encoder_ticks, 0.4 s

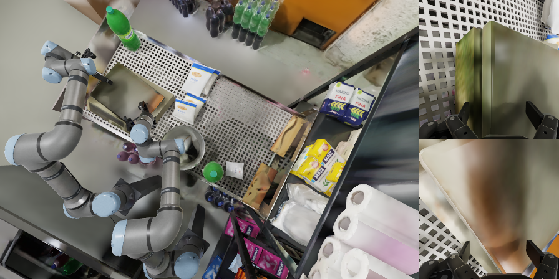R joints 132 -53 88 -158 -89 -108, 510 393 122, 39 38 -84, 40 75 52, 88. L joints 131 -48 68 -91 -122 44, 510 688 116, 15 -59 -79, 0 -80 59, 88. Camera 493 -39 1333, 6 5 -100, 58 -81 -1
3545,1451,3047,250,1039,822,88,3544,1500,2824,1017,654,2554,88

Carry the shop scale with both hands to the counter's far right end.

3543,1452,3039,247,1047,819,88,3545,1490,2838,1018,651,2557,88
